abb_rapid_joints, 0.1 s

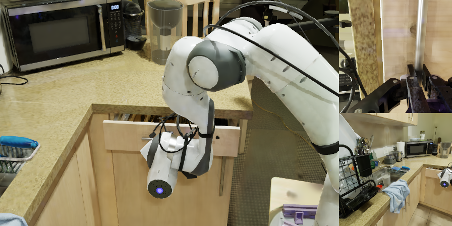R joints -16 51 -8 -114 -116 112 79, 495 -437 -94, 15 -98 -16, -4 16 -99, 13. Camera 214 652 646, 22 -84 -49, -97 -26 0
MoveAbsJ [-15.9,51.3,-7.9,-113.6,-116.1,112.0,79.4], vmax, fine, tool0;
g_MoveTo 12.7;

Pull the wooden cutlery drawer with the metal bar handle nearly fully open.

MoveAbsJ [-11.7,47.8,-4.9,-120.8,-112.0,108.0,81.7], vmax, fine, tool0;
g_MoveTo 0.0;
